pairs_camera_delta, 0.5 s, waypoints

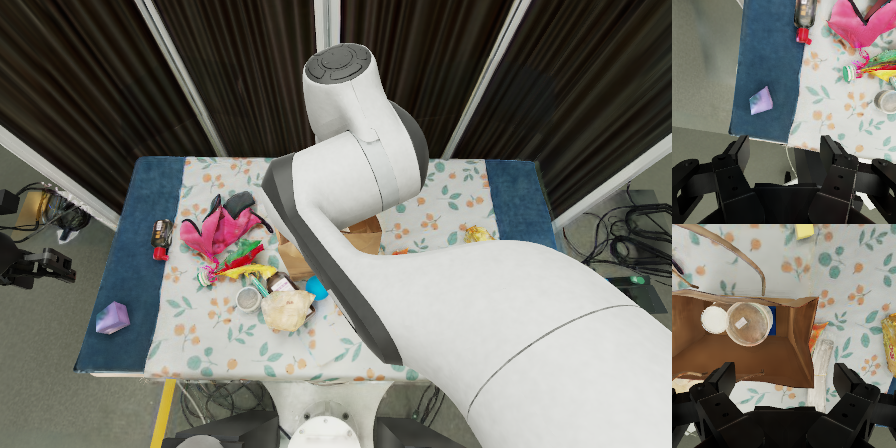R 40 -36 664, 12 39 91, 98 -21 -4, 85. L -483 91 602, 1 40 91, 99 -14 5, 62. Camera 900, -2 -40 -92

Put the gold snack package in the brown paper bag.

R: position x=+108 y=+20 z=-9 rotation rx=-0.3 ry=-3.7 rz=-4.0 grip=+1 | L: position x=+0 y=+0 z=+0 rotation rx=+0.0 ry=+0.0 rz=+0.1 grip=-1
